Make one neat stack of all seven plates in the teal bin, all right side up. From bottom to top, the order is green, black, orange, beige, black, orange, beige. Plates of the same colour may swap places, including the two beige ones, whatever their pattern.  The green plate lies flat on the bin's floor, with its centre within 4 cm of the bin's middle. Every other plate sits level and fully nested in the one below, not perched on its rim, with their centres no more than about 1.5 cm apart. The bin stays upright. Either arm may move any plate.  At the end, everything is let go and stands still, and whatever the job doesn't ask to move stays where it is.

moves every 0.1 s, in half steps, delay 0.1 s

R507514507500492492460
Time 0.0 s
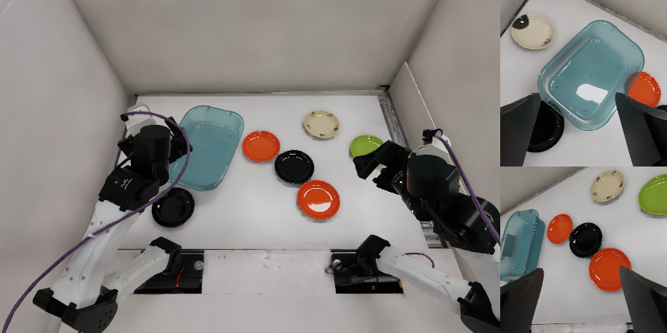C560 R571645335493540591589543487087 L439653358478541588591476534086

R515528516501484483460
R524544527504472472460
R510540529510452466479
R493536534516432461484
R483530537520422457494
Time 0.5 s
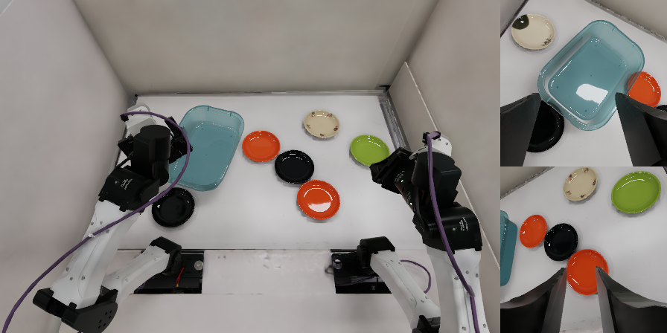C560 R582657338503547588592533480031 L439653358478541588591476534086

R485528540523420454500
R492526542524424452500
R498526545525426450500
R506532548524432449500
R515536549522436450500
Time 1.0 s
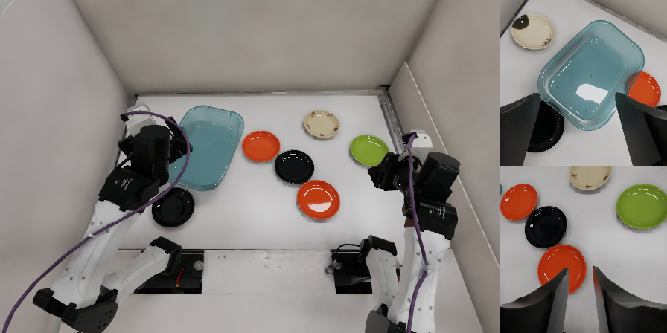C560 R584668344483547586598513513028 L439653358478541588591476534086

R520536546524440449500
R523536546524442449500
R523538546524442449500
R525540545524442449500
R526540547524444449500
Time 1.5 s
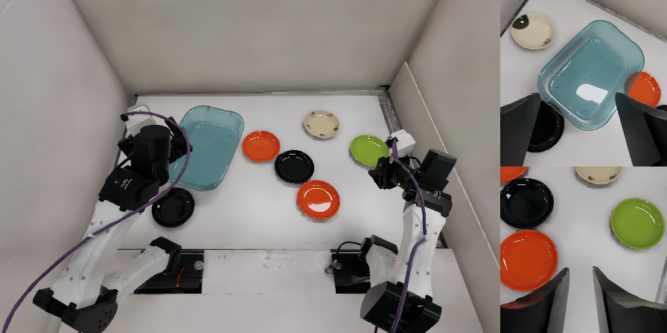C560 R589680351469551581591489541028 L439653358478541588591476534086

R528542545524446449500
R528542545524446449500
R529542544524446449500
R530542545524446449500
R530546545522448450500
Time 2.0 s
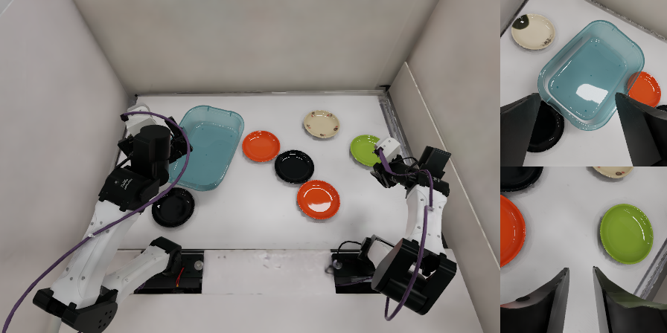C560 R597694359462558572568465565028 L439653358478541588591476534086

R528546545522448453500
R528548545522448453500
R530548545522450453500
R521526535519462464500
R520522536517470468500
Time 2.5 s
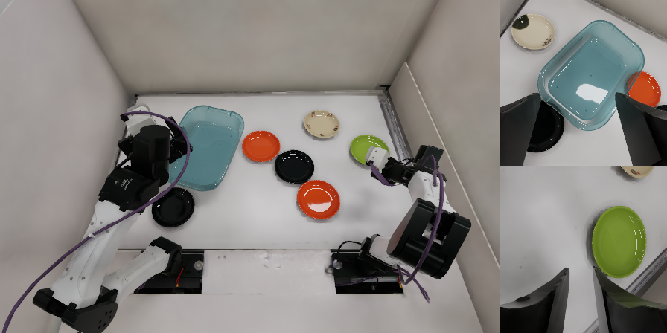C560 R602706365457563564541451576028 L439653358478541588591476534086

R518516535517476474500
R518520538514478477500
R515518532511482482500
R511508530512486486500
R508500530512490489500
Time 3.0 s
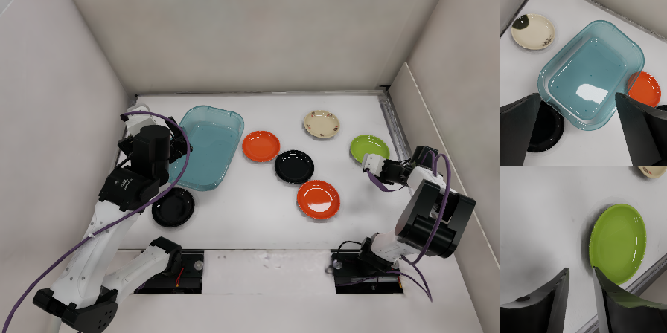C560 R605713368457566561527444579028 L439653358478541588591476534086

R506498530512492492500
R503498527509494495500
R500500527507494496500
R499500525507494496500
R497500524507494496500
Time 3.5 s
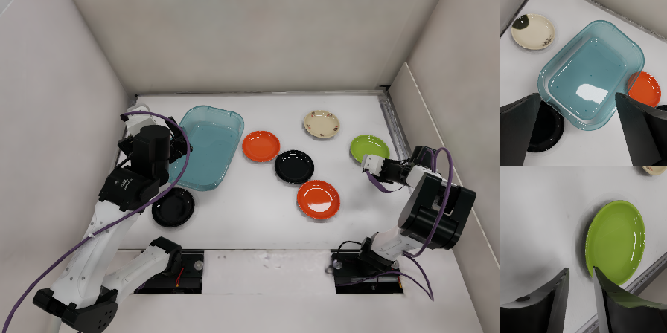C560 R607716371458566562524442578028 L439653358478541588591476534086

R496494522506494497500
R495490518506496497500
R494490514506496497500
R494486514506496497500
R492488512504496499500
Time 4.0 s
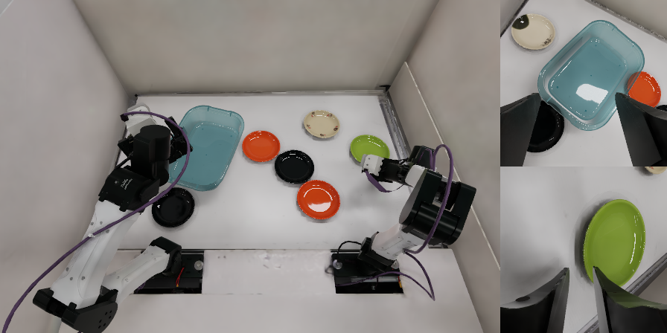C560 R607717373459566563523441577028 L439653358478541588591476534086

R491488511503496500500
R492488510
R497490508
R501490507
R501490507
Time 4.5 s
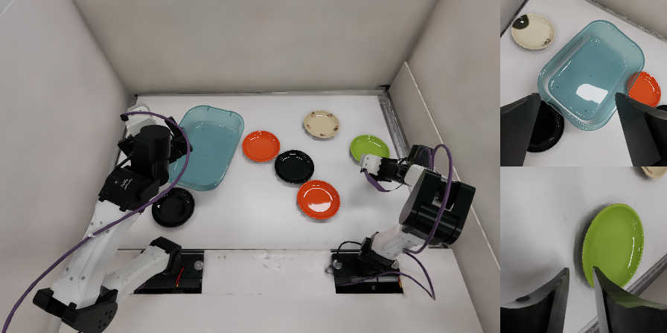C560 R606717373458566562522441577028 L439653358478541588591476534086

R500490506
R499494501
hold
hold
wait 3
R498510504 L506514492495506507460
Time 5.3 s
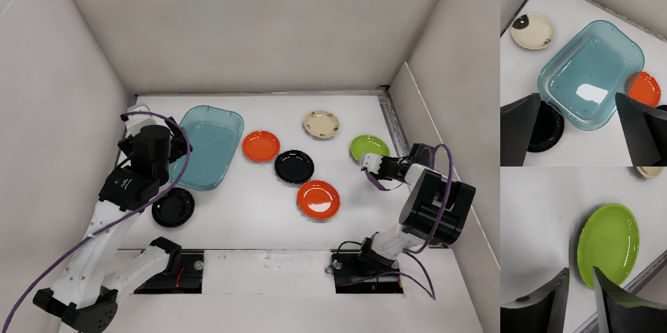C560 R607716374458566563521440577028 L439653358478541588591476534086

R501520510 L509530483494510514460
R502532517 L516552470488518525460
R503542521 L517568460484524536479
R505544523 L515570454482526543484
R506538522 L509572454482526546494
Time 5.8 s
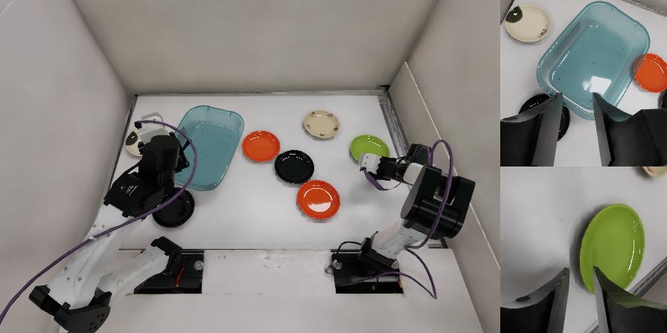C560 R606719376457566562522441578028 L443661354484545588596486524031

R508530520 L506574454482524549500
R508524517 L502574455483522550500
R506520513503500497495 L502574455483522550500
R506516513503500497495 L501574456483522550500
R506514513503500497490 L499572455486522550500
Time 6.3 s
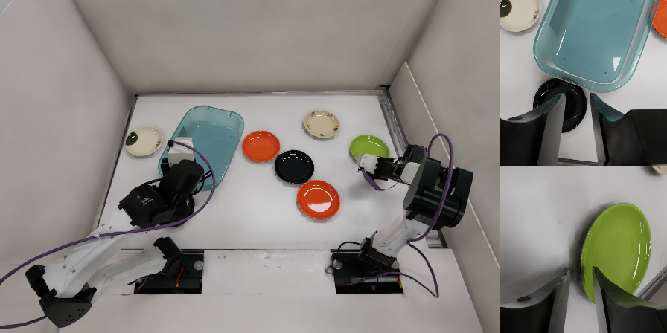C560 R607723378457565562522440577026 L449676345491552585599513503028

R506514513501500499493 L501574456486522550500
R506514513501500499489 L499572457488520549500
R506512516501500499493 L498572459488518549500
R506512516501500499492 L499572460488518549500
R506512516 L499572460488520546500
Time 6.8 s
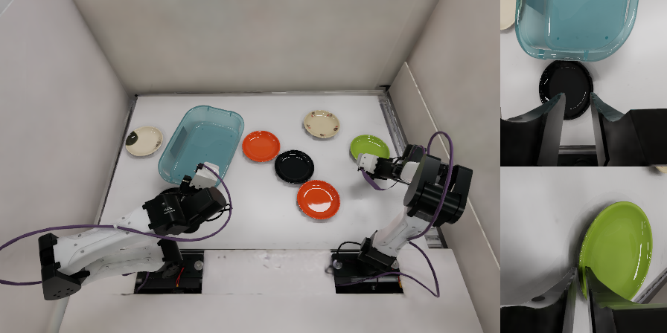C560 R607725380457565563522440577011 L453691335493560580590538480028

R506512513501500499490 L496572463489520545500
R505512509500502497493 L494572467491522543500
R504514504499502499494 L485572478493520536500
R501516499497502500494 L481576488494516529500
R501500499497502500494 L473568503498510515500
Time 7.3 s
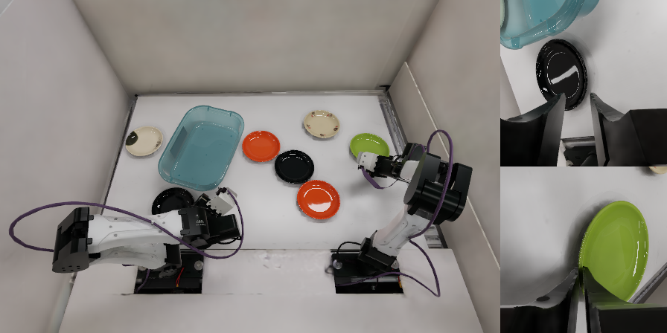C560 R608724382457564564521438576006 L453707328487565575572558462028

R500482497 L475560514498508507500
R489456497 L485534516
R476430497 L497512514
R472426496 L508498509503506500500
R461430492496500498500 L504498504503504503500
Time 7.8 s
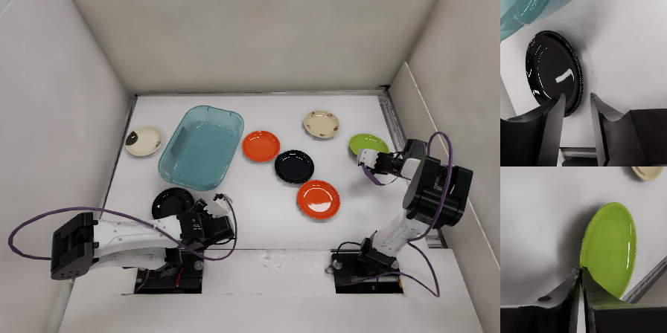C560 R606718383456564564521438576004 L449716329486566574569560459028

R455438492
R446434495
R463442498502502496497
R462442502503504494497
R459446502503504494497
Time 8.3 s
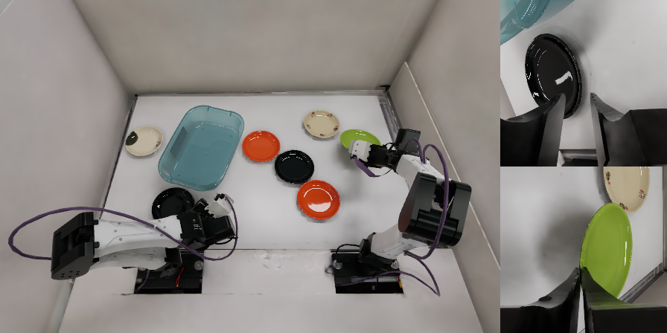C560 R595707381454564561519440578004 L449716329486566574568560459028

R443442503503504494497
R457444506506504495497
R461440508506506495497
R460442509506508495497 L497498503
R446438509506506495497
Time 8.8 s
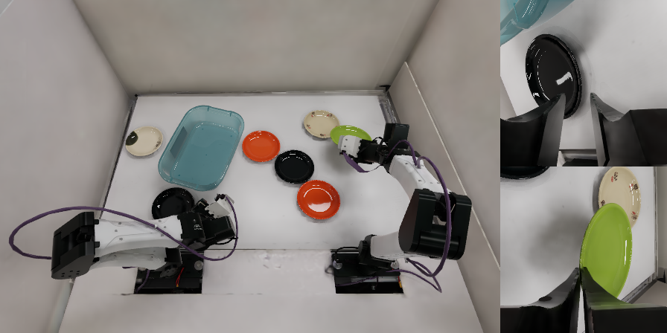C560 R583700381453565559518441579004 L450716329486566574568560458028

R459446508509506495497
R463442510509506495497
R461440511509508495497
R446434512509506495497
R457440512509506495497
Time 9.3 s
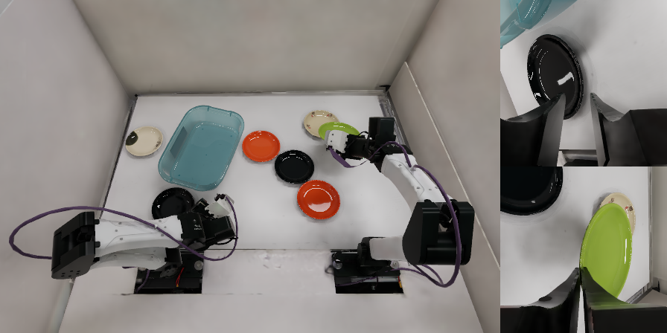C560 R570693380451566557515442580004 L449716330486565574568561459028

R460442512512508495497
R457446512510510496497
R441442513510508496497
R455446513512508495497
R455448519513510496497
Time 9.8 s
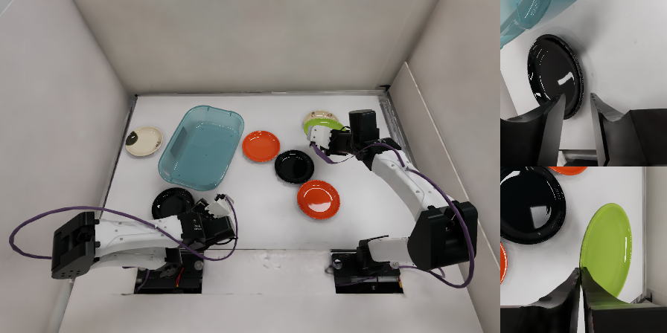C560 R555684380450566556512441580004 L449716330486565574567561459028

R452460519510512496497
R435462518510510496497
R451468520510508496497
R454472523510510496497
R449476525510512496497
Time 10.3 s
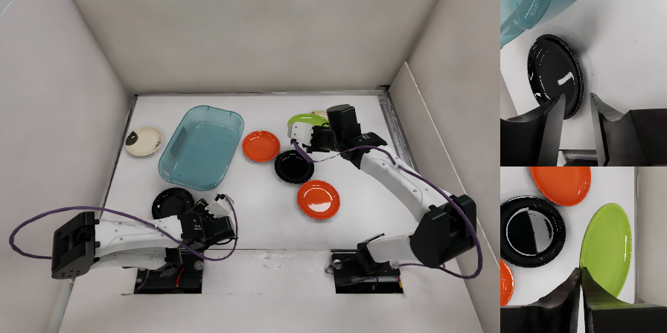C560 R543681379450566556511441580004 L449716330486565574567561459028

R430474524511510498497
R444474524511508498497
R446474527513510499497
R443472530514512501497
R425474528514510501497
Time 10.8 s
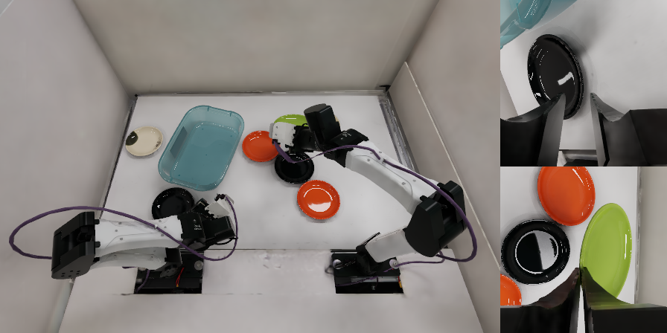C560 R530680379451568555509441580004 L449716330486565574567561459028

R439476525514508501497
R439476528515510502497
R439472531517510504497
R421468532517510504497
R435470529517508504497
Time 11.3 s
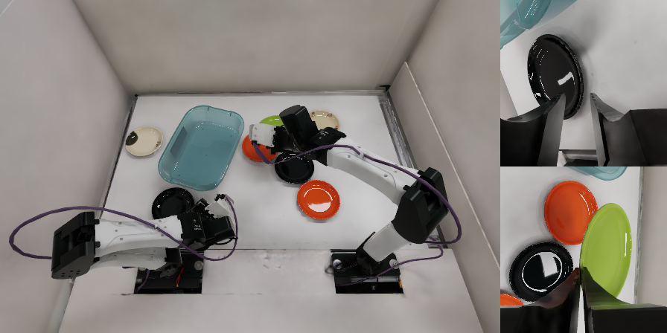C560 R516681378451569554507442581004 L449716330486565574567561459028

R433470531517508504497
R435472529517510504497
R418470532518510505497
R435476527515508505497
R438480524514508503497
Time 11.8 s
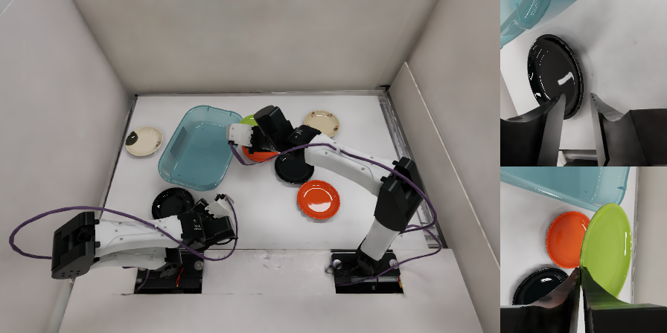C560 R500680379450567554505440580004 L449716330486565574567561459028

R438478527514510503497
R421474529514510503497
R435480524514508503497
R437490520513508502497
R441496521511508501497
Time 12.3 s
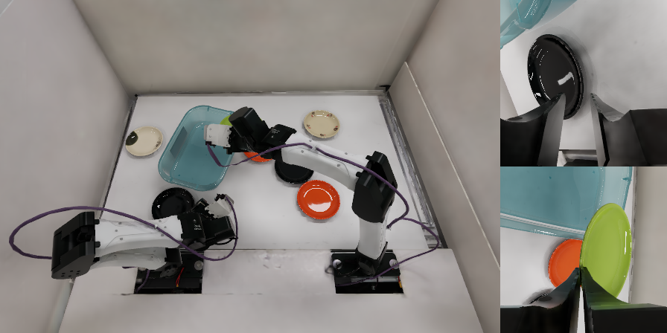C560 R485680380448566554505439579004 L449716330486565574567561459028

R424494526513508502497
R438492521513508502497
R441502518511508501497
R444508519511508501497
R430510524513508502497
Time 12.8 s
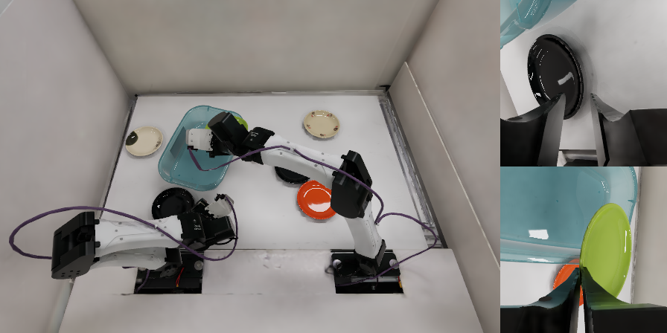C560 R472684380448566554503439579004 L449716330486565574567561459028

R444508521513508502497
R447520519511508501497
R450526519511508501497
R439528523513508505497
R452520522513508505497
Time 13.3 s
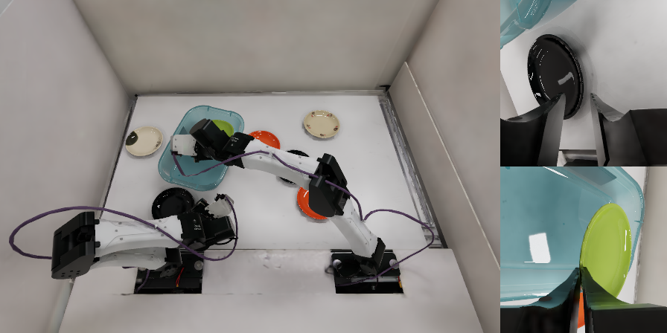C560 R459690380448566554502438579004 L449716330486565574567561459028

R464526520511508503497
R473520524513508505497
R475512529514510506497
R476508530515510508497
R477498529517510509497
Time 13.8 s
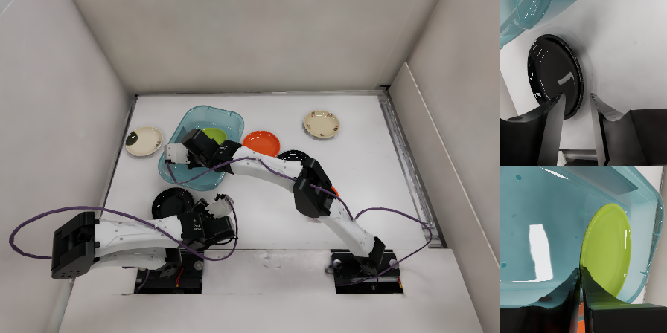C560 R454701380449569552500439579004 L449716330486565574567561459028

R483492526515508511497
R486488526515508511497
R489490526515508511497
R492498527514508509497
R496508525514508506497
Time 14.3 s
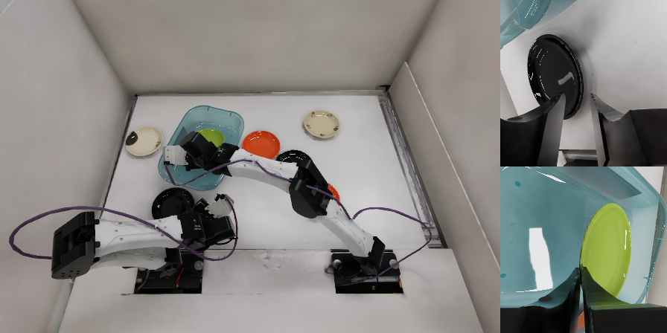C560 R451703381448567553501438579004 L449716330486565574567561459028

R500516524513508505497
R502518523511508503497
R502510523511508503497
R500500524511508503497
R502500523511508503497
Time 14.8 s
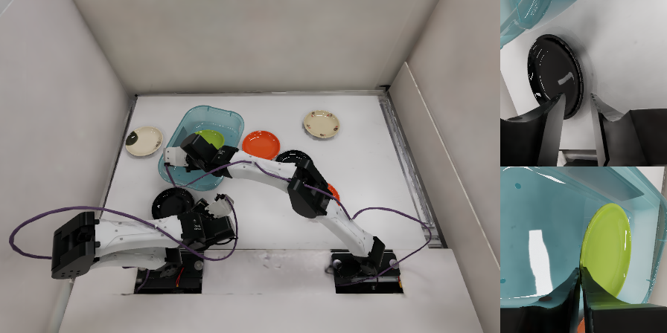C560 R451705381448566554502438578004 L449716330486565574567561459028

R502502523511508503497
R502502520510508502497
R502500517508506500497
R502498511506504500497
R501494507
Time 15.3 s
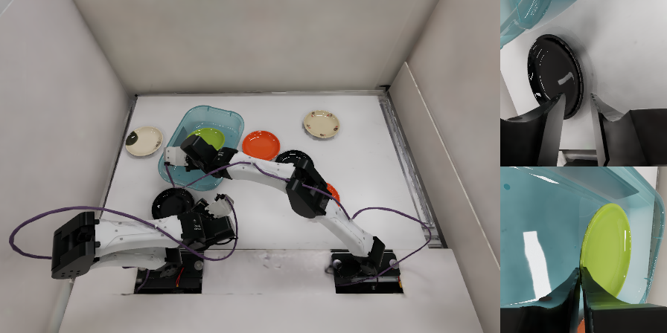C560 R451706383449563558505435576004 L449716330486565574567561459028

R501492504
R501496501
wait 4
R501514504493498501497
R500532508487498501497
R497550511480498502508
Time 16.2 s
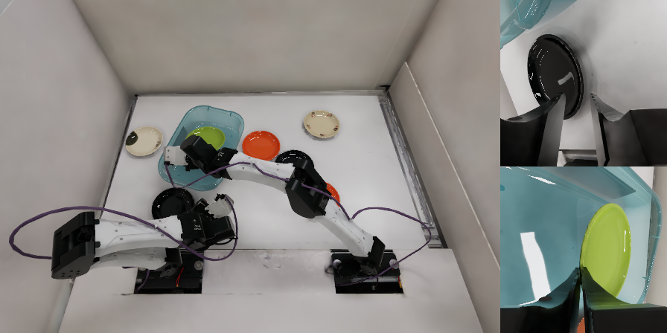C560 R451706383449563559506434575004 L449716330486565574567561459028

R495564513477498502500
R496562504479500503514
R495552491481500503500
R492542483484500504500
R491546476486500505493
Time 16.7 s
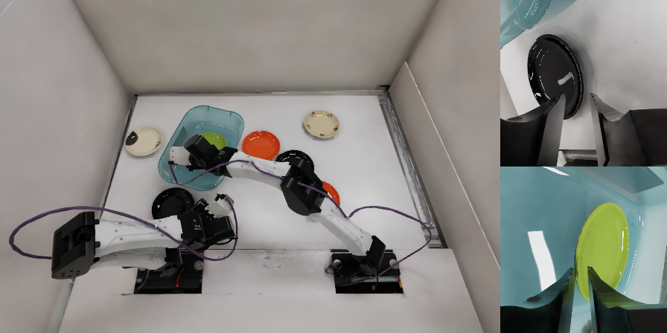C560 R452715386449567554505440579017 L449716330486565574567561459028

R491552476487500504493
R496558474486500502495
R493542477489500502507
R491530478489500502507
R490522480491500502516
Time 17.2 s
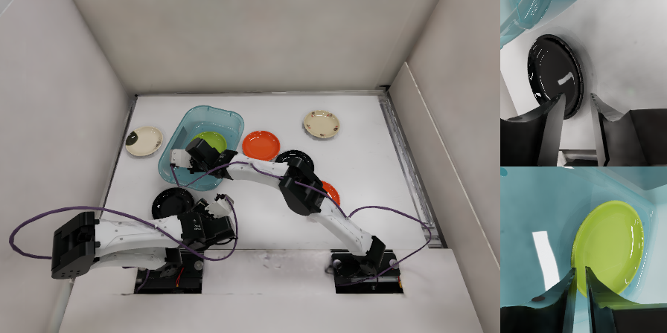C560 R452719386449567553506441581014 L449716330486565574567561459028

R491520478490498501512
R491516476490498501514
R490510471490498501507
R492502470490498501505
R490490468490498501500
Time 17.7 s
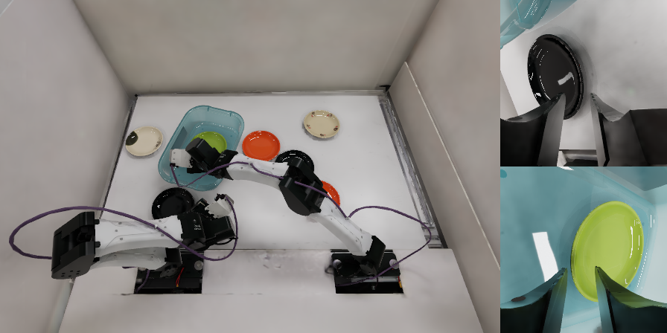C560 R452719386449567553507441581033 L449716330486565574567561459028

R494472467490498501494
R497450467490498501494
R502420466491498502495 L496508501
R506386465494498505500 L491514505
R504366466495498510500 L490518507
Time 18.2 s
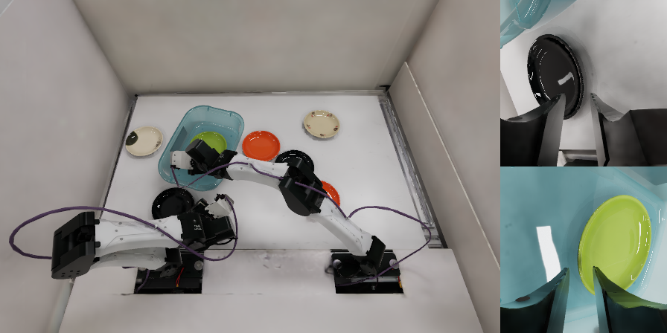C560 R453720384452571551504444582028 L449717330486565574567562459028

R509350462497498511500 L492520510
R515348457498498513500 L498518510500502494500
R525360450495498510500 L499520511500504494500
R521394454494498508500 L504516507500504494500
R532414446493500504500 L505516509500504494500
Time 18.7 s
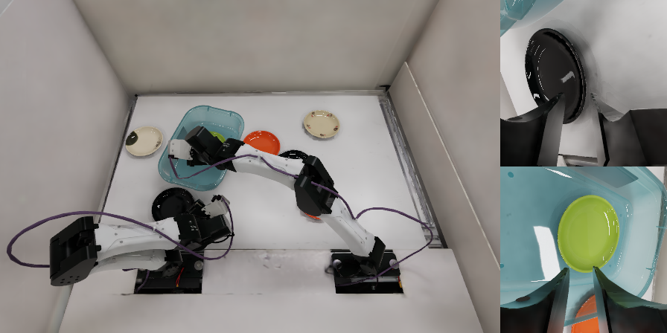C560 R457696381448567553507442581028 L445721331483565574566563460028

R545436440490500498500 L505518509499504493500
R541462444489500497500 L504516507499502493500
R547452441492502500500 L504514507499502493500
R554442440494504503500 L510512508499504493500
R568444432494510503500 L508512506499504493495
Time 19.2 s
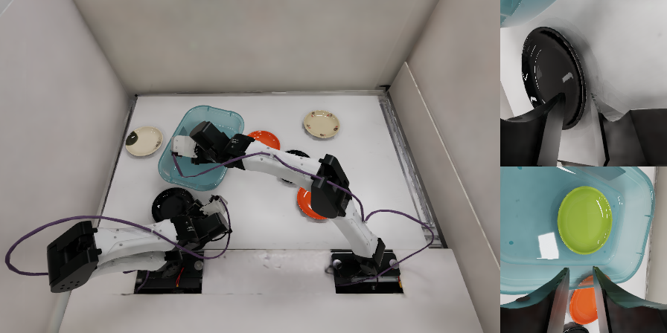C560 R463690375449569552506443582028 L443723332483565574566563460028

R574438430497514506500 L507510507499504493495
R552448444498512507500 L510506505499504493500
R554460446500514506500 L508504506499502493493
R558472448500516506500 L508506506500502494493
R575486437497518503500 L505508506500502494489
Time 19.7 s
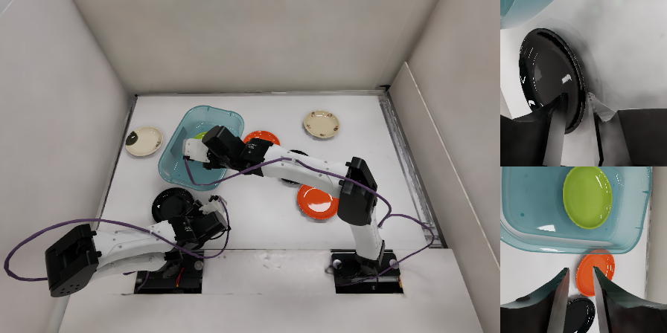C560 R475683367452569554510443581028 L443725333484565574566563459020

R580478433498518504500 L503508506500502494493
R553468452501514510500 L505504506500502494495
R552470453501516510500 L508504506499502493500
R556480452501516510500 L508504506499504493500
R547492457500514506500 L507504505500504494500
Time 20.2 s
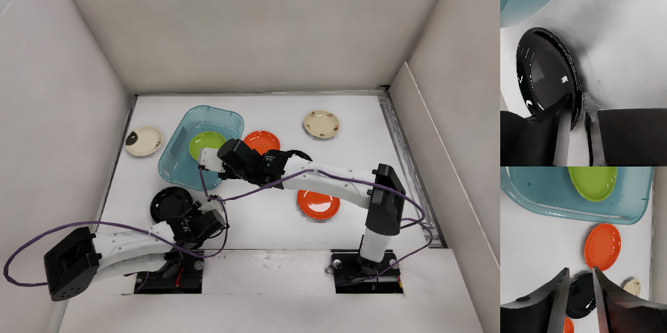C560 R487682358457569558515442580028 L441726334484565574566563459011

R556492452500514506500 L508504503500504494489
R559488452501518507500 L510504505500504494489
R575502443500520503500 L511504503499502493493
R581506437500520503500 L511506501499500490494
R582512439500520503500 L515492492499500490494
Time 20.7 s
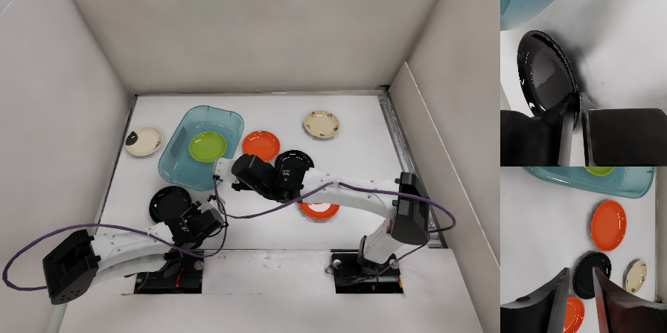C560 R498683349461568562521441578028 L441726334484564575564565458006

R586522440500522503500 L516476485499500490494
R563518459499518501500 L513476485499498490494
R561522460499520501500 L517468468499496490495
R564528461499520501500 L518464451499494490495
R577546448499520499500 L519456437499494493495
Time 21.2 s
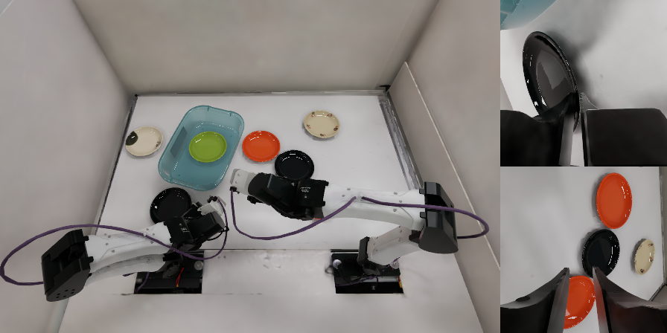C560 R510686341465567566528440575028 L442723332487564575564564457005

R582548447500522500500 L512450433500490492496
R558528463501518501500 L494464452500482494497
R555530469500520500500 L485444468502480493497
R555534469501520499500 L480422481502482496497
R555536469500518497500 L487418485501488499497
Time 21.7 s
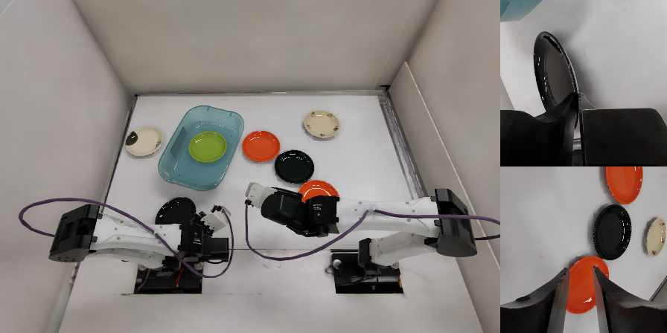C560 R520694334470566569534440573028 L447716322489566574566561456003

R558538469500516497500 L489410497501494501497
R556534473501516499500 L480408508502496509497
R559536473503516497500 L479398516502498509497
R549528477502514496500 L482414516502500509497
R549528482502516496500 L482414522501502513497
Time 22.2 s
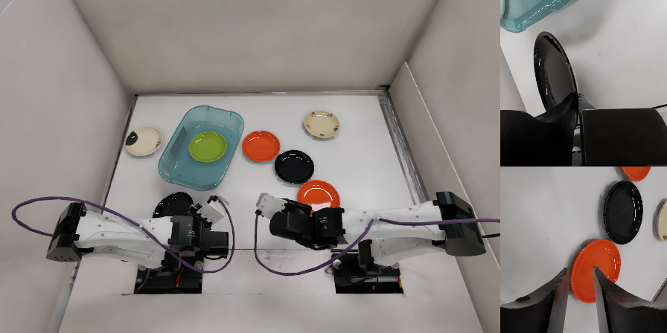C560 R528701328474566570538440570028 L448701322490567574572556459003

R549530485503516497500 L482412527502504517497
R556538484502516496500 L487398533502504514497
R549528485502512496500 L490414528502508511497
R541524492503512497500 L491422538504512513498
R541526495503510497500 L491426546502516514497
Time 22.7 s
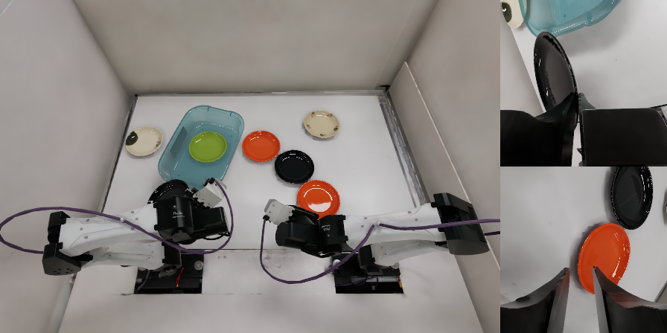C560 R533707326478566571542440568028 L448687326488567573572557461003

R545532499504510496500 L496418558502516511498
R541534501503508497500 L509422573503528506498
R531530504504508499500 L520432582503544503497
R524522505504508502500 L525448578501548501498
R522520512504508502500 L534452588504556499498
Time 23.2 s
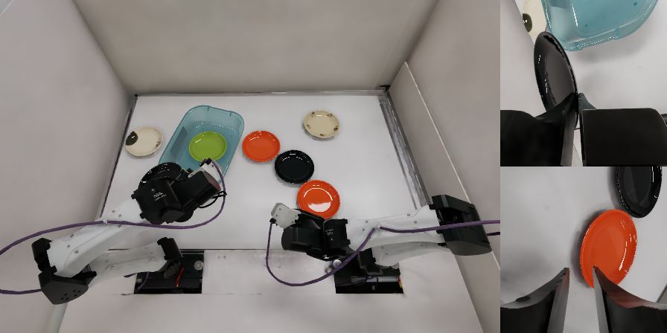C560 R539714325481567572542439567028 L443677338487568572567560456003

R522520518503506500500 L544456595506562497497
R520518519503506500500 L548460594507560496498
R516510515 L550462600509562495498
R508504506 L556462606512564492498
R507502502 L553460600513560491498
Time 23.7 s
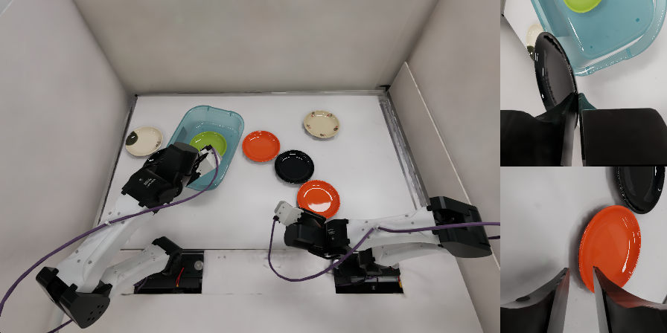C560 R541717328482565573546440565028 L444677350502572569555557439003

R510502499 L550456606516560488498
R513504499500500494500 L553454609519562488498
R514504501499500493500 L549452601519558488498
R514504501499500493500 L546458604520556490498
R513502499500500494500 L547464606520558490498
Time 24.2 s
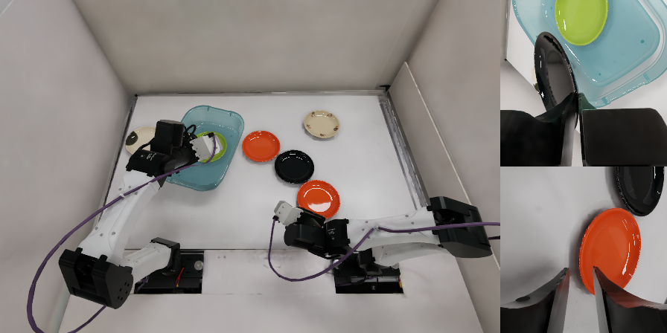C560 R541716328481565574546440565028 L447680368522575563538553424003

R511502498 L546464598522554488498
R509502498 L544478598522556488498
R506502500 L539488594522556488498
L540486585523552490497
L539502578522554491498
